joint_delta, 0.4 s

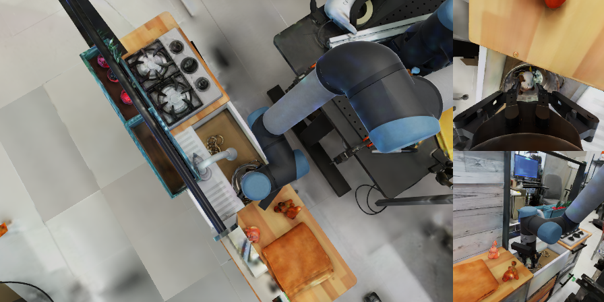R joints -185 -29 95 -151 -97 244, 623 53 69, -8 -11 -99, 93 36 -12, 39. Camera 750 94 1411, -8 -13 -99, -85 52 0

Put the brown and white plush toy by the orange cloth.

R499507499495500500501
